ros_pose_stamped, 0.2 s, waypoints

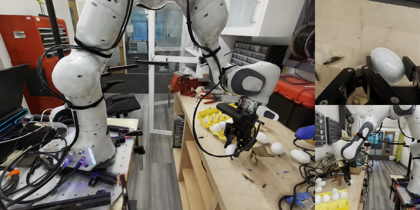R 540 -19 40, -22 -15 -96, -17 98 -12, 52. Camera 220 -484 467, 3 90 -44, 100 -3 2
pose: {position: {x: 0.5400, y: -0.0189, z: 0.0397}, orientation: {x: 0.080, y: -0.987, z: 0.069, w: 0.119}}
gripper: {position: 0.0523}

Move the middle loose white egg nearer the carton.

pose: {position: {x: 0.5410, y: -0.0180, z: 0.0286}, orientation: {x: 0.080, y: -0.987, z: 0.069, w: 0.118}}
gripper: {position: 0.0303}
